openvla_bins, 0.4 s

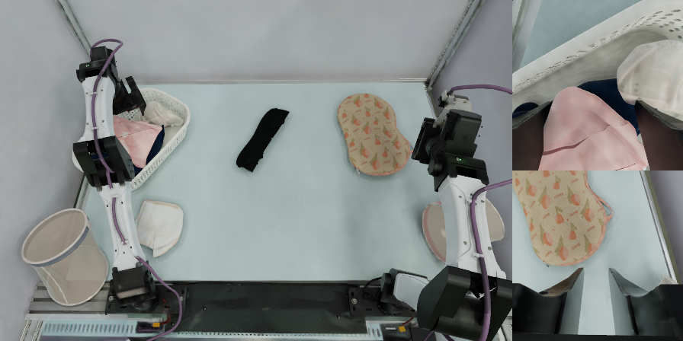R 419 -56 887, 22 -37 90, 97 21 -15, 28. L -407 -169 1121, -15 18 97, 87 -44 22, 87. Camera 963, -2 -51 -86

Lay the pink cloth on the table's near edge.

128 128 128 128 128 128 81 127 130 135 127 128 126 255
